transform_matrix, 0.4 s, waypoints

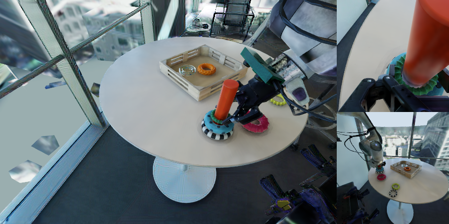R 489 184 72, 27 63 -73, 91 -41 -2, 64. Camera 267 492 453, 60 -32 -73, -48 -88 -2
matrix: 0.313 0.911 0.269 0.489 0.659 -0.412 0.630 0.184 0.684 -0.020 -0.729 0.072; gripper: 0.064

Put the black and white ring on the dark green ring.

matrix: 0.312 0.910 0.273 0.494 0.677 -0.415 0.608 0.185 0.666 -0.005 -0.746 0.063; gripper: 0.088
